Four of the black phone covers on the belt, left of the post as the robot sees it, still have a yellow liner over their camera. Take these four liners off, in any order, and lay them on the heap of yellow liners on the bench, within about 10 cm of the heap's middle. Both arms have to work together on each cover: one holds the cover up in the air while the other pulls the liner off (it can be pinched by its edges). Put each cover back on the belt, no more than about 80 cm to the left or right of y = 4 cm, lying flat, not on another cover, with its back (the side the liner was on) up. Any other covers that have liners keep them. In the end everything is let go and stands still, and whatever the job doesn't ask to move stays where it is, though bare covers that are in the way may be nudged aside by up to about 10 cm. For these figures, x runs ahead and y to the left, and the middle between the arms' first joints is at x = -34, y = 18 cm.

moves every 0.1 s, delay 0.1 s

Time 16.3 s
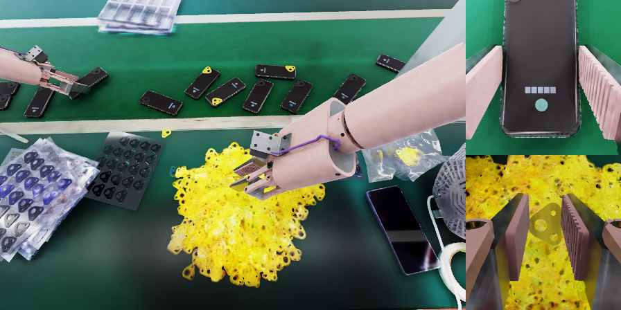C565 R499597278448585507523507597020e605540265 L398621354537583542576499435046e344559259

R500514499 L500503500
R500515499 L500504500
R500510499 L500503500
R501510499 L500502500
R500513500 L500503500
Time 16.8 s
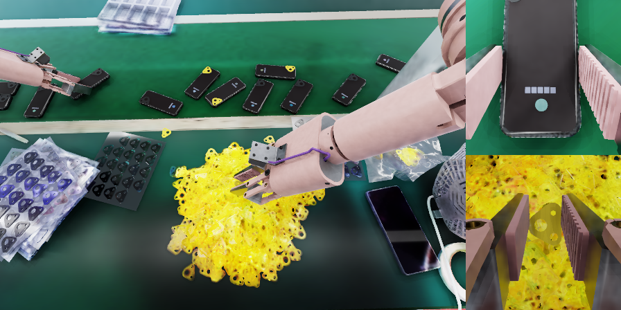C565 R499603278448585507523507597020e605544263 L398622354537583542576499435046e345559259

R500515500 L500504500
R500514499 L500503500
R501514499 L500503500
R500510499 L500503500
R500509500 L500503500
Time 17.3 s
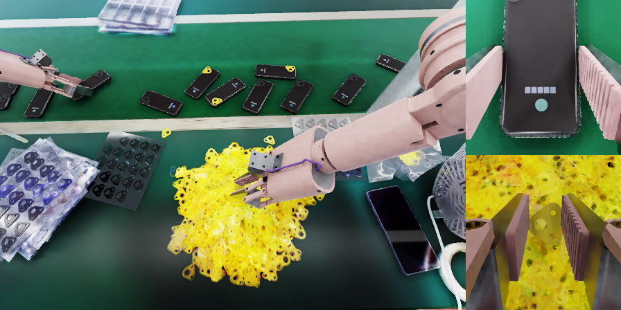C565 R499610278448585507523507597020e606547261 L398624354537583542576499435046e345560258

R500509500 L500504500
R501509500 L500503499
R500508499
R500506499
R500503500500500500514 L500501500500500501516
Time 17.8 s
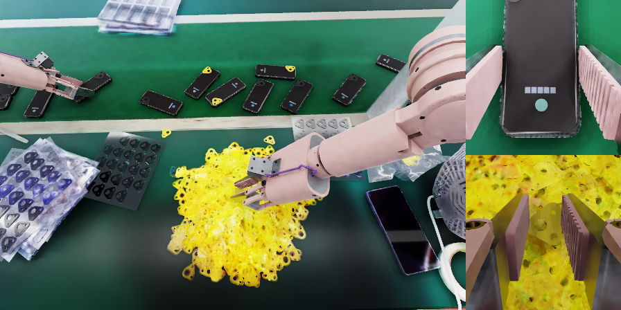C565 R499615278448585507523507597020e606549260 L398625354537583541576499435046e345560258

R500501500500500500514 L500500500500500501516
R500500500500500500510 L500500500500500500513
hold
hold
hold
